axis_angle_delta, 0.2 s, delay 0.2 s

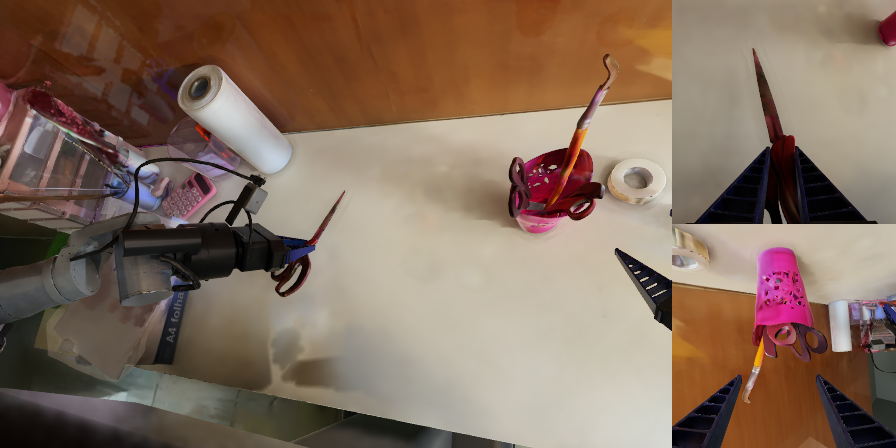R 306 -375 187, 68 63 -37, -65 76 10, 75. L 313 110 81, 33 -51 -79, -43 -83 35, 26. Camera 155 -209 703, 28 38 -88, 12 -93 -36

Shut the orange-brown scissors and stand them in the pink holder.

right position: 0.0 0.0 0.0; rotation: 0.53 0.25 0.81 0.1; gripper: 7.5
left position: 1.0 -3.2 2.0; rotation: -0.46 0.71 0.54 11.4; gripper: 0.0
